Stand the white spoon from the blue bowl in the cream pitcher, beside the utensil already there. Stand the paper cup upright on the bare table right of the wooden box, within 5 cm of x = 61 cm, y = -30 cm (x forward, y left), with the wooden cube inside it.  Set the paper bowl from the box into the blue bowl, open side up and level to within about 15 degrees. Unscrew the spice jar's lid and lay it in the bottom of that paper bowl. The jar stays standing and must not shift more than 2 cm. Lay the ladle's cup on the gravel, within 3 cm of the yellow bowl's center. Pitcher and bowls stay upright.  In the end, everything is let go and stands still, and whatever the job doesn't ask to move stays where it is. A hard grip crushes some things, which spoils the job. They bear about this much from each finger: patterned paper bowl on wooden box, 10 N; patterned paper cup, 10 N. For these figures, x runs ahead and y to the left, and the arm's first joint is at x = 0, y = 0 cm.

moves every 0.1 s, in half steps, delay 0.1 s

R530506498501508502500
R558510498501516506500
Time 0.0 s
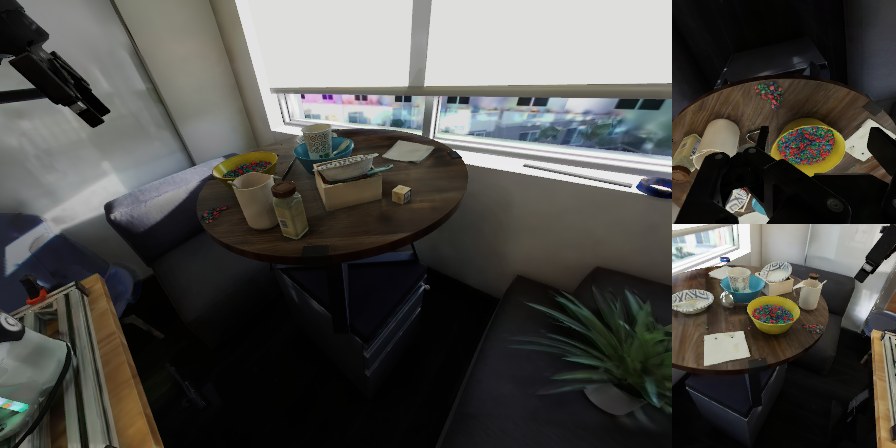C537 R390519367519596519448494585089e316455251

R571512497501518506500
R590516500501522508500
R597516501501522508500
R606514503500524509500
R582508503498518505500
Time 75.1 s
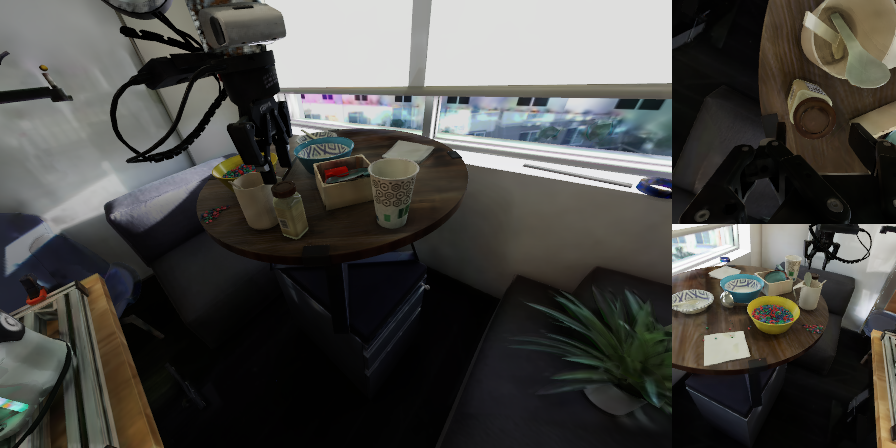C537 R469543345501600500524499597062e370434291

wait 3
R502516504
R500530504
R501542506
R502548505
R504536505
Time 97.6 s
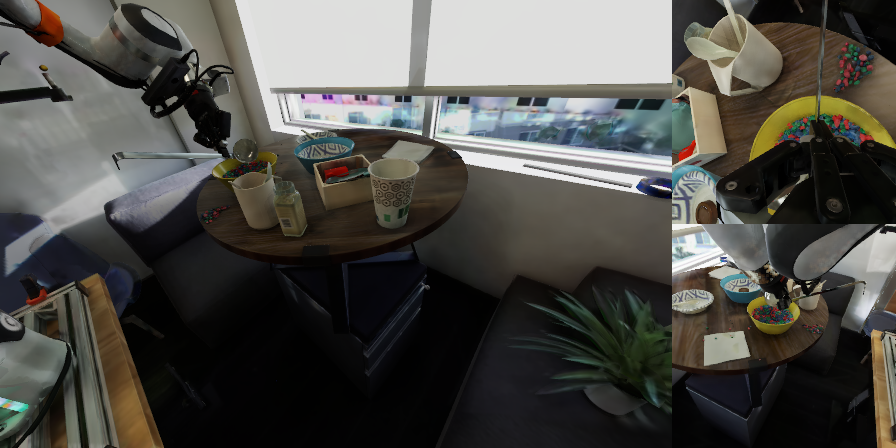C537 R424549394535575443414549512002e359444333

R508496494502500490498
R508496494502500490498
R507498495502502490498
R504500498504500494498
hold
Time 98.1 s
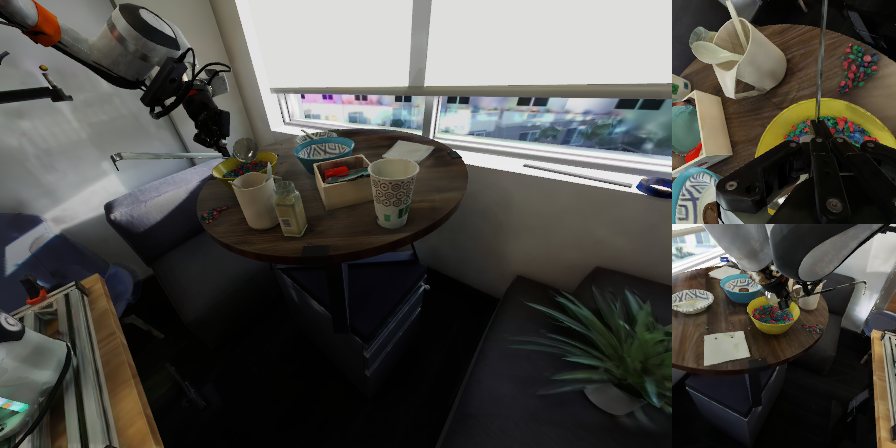C537 R424548393537574443415552512002e359444332

R502502504
R502504505
R502504504
R502504504
hold
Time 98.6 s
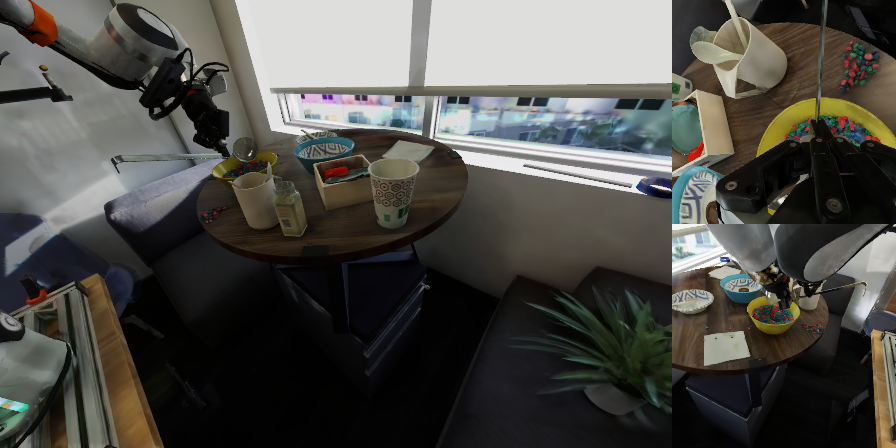C537 R424548393538574444416553512002e359443331

hold
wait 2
R501516502501498497498
R500532504504494494498
R500542504506494493498
R497546503506494493498
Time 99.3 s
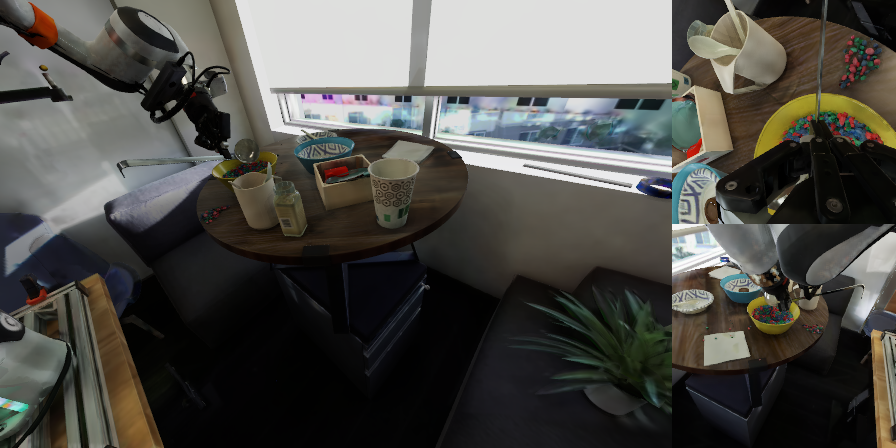C537 R425550394540574446416553512002e359444331

R496542502502496495498
R498538501
R501532502
R503528503
R503520503
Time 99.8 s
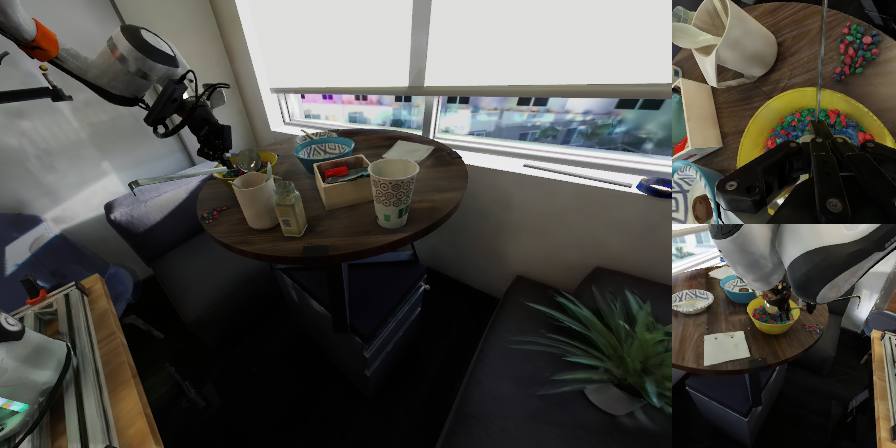C537 R424557394542575449417555511002e359444332

R505512502
R503508503499500498514
R504506505499500498514
R505504502499502498512
R503504503
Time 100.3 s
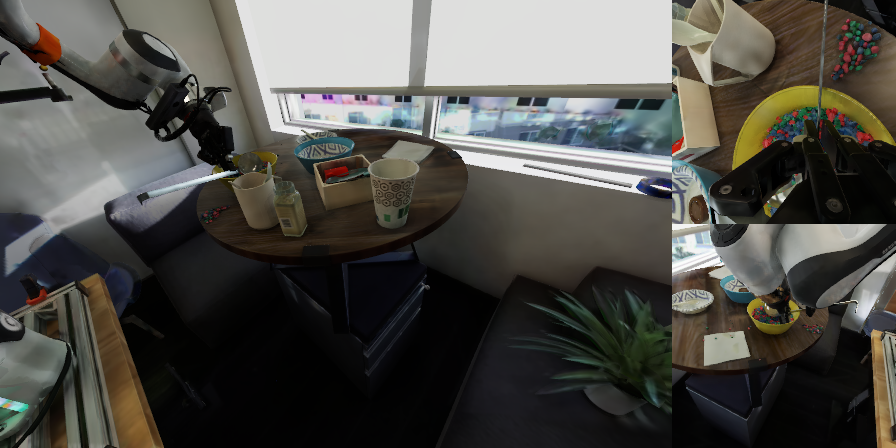C537 R424559394543575449417555511015e359444332

R503504503
R503504503
R503504503
R504502505
R504500505
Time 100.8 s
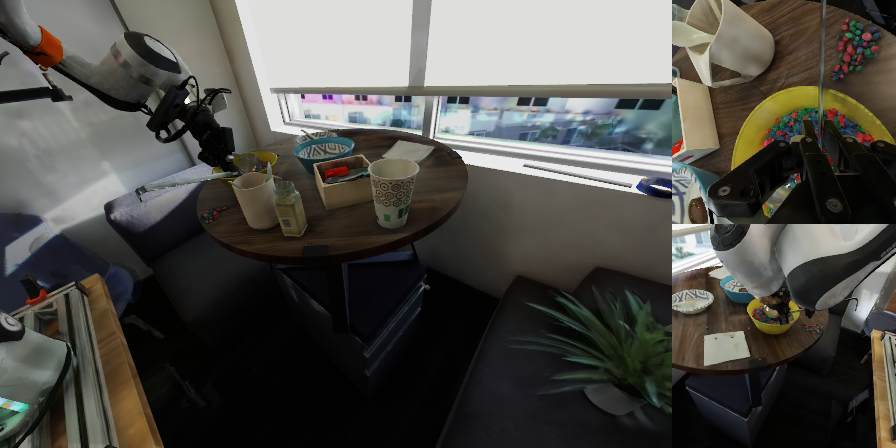C537 R424559394543574448418556511016e359445333

R502498504
hold
R491484510
R482470519
R474454525
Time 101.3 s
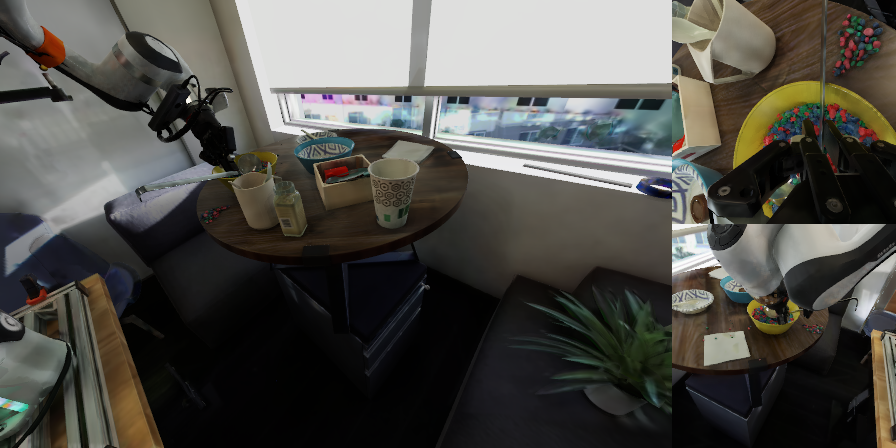C537 R424559395543574449418556511016e359445334

R468442527
R463418530
R457398530
R452380530
R448372532499500507500
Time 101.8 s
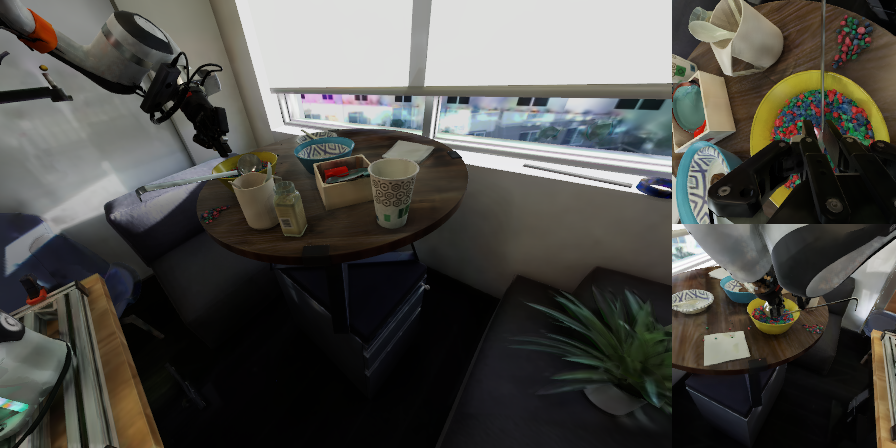C537 R421547402545573449420558512016e358445333

R448370530498498510500
R448370530498498510500
R458410519496498511500
R468448507496498511500
R479482496495498509500
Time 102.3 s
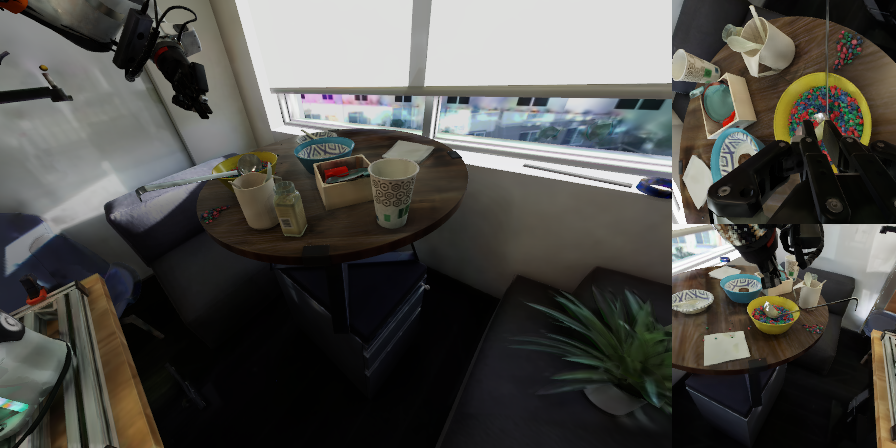C537 R415525409545574450420558513016e357444331

R484498489495498509500
R484500489495498509500
R484500489495498509500
R488500492494498507500
R491498495
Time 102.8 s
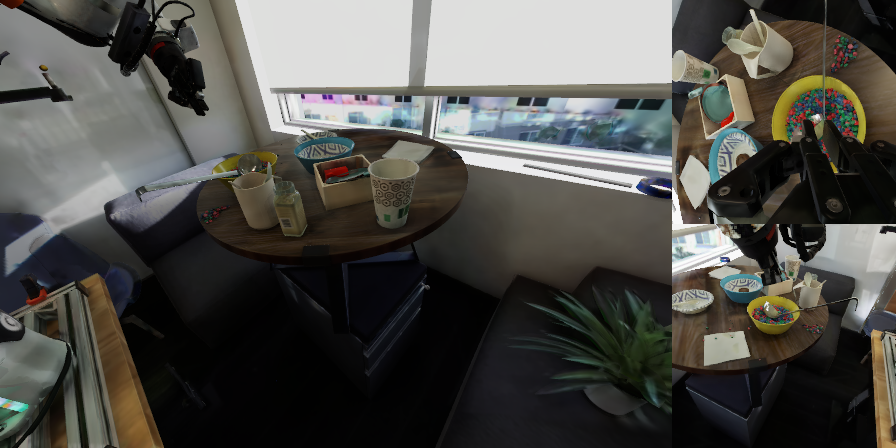C537 R413524409544574449418557512016e357443331

R497498497
hold
hold
hold
hold
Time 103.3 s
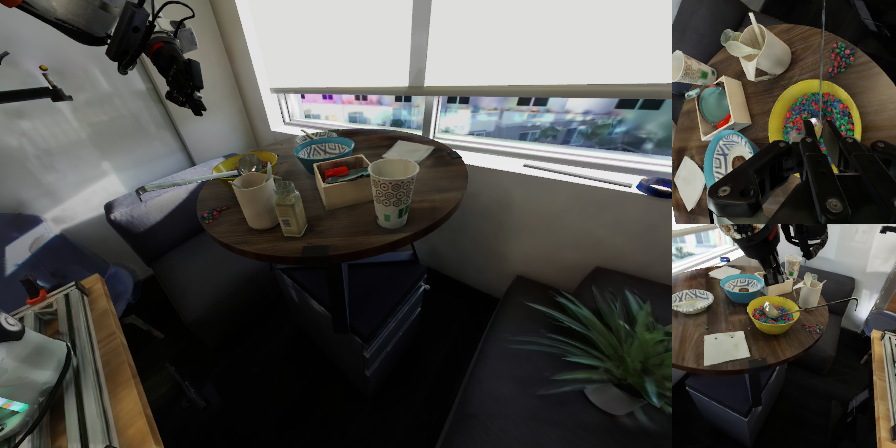C537 R412524408543574448417555511016e356443331

hold
hold
hold
hold
hold
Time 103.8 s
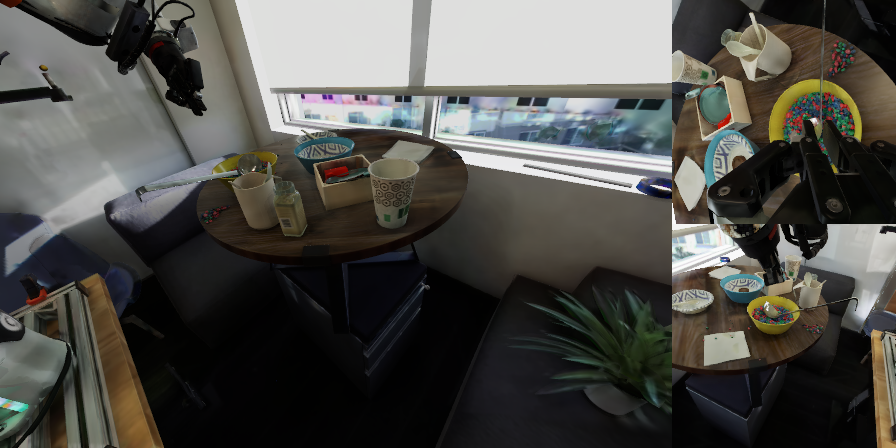C537 R412524408543574448418555511016e356443331

hold
hold
hold
hold
hold
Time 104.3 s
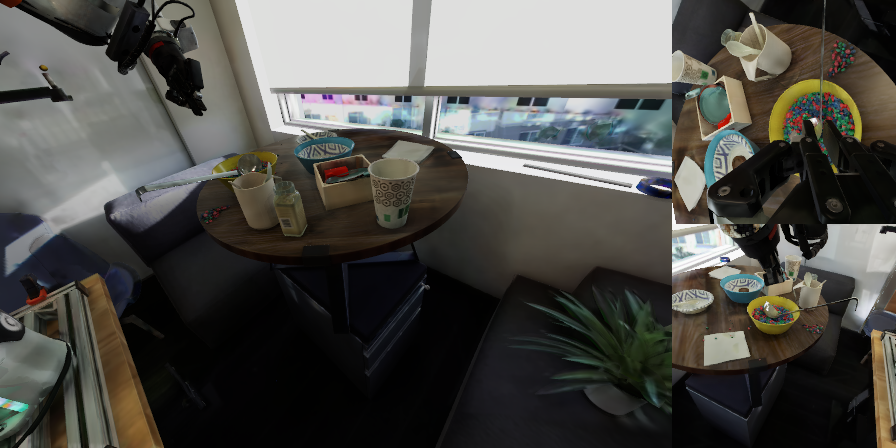C537 R412524408543574448418555511016e356443331

hold
hold
hold
hold
hold
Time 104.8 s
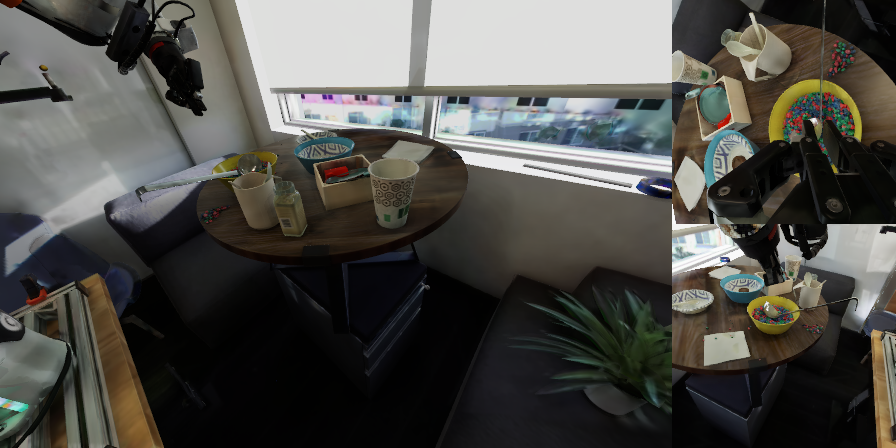C537 R412524408543574448418555511016e356443331

done
